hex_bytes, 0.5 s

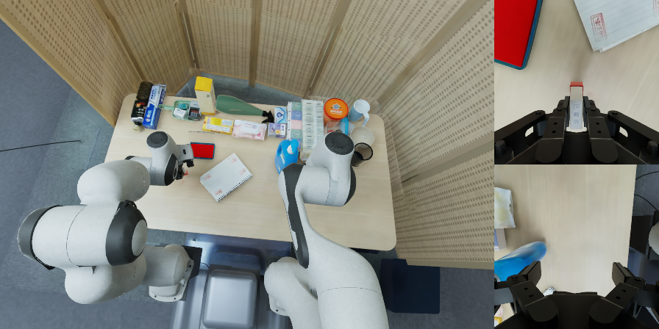R 232 864 240, 1 100 -3, -11 -3 -99, 85. L -281 1073 353, 0 100 0, 26 0 -97, 15. Camera 1156, 2 94 34, 100 -2 0

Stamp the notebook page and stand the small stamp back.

8008008008008008000026657858CF800800800FEF
